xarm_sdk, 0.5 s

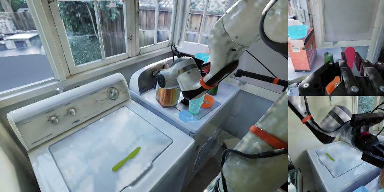R 406 -355 292, -2 -99 -15, -100 3 -2, 24. Camera 1 393 652, 66 -50 -56, -61 -80 0
arm.set_servo_cartesian([406.1, -354.7, 292.0, -173.9, -81.1, -97.5])
arm.set_gripper_position(227)

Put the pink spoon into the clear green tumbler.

arm.set_servo_cartesian([414.2, -348.1, 175.8, -181.6, -80.0, -88.1])
arm.set_gripper_position(2)
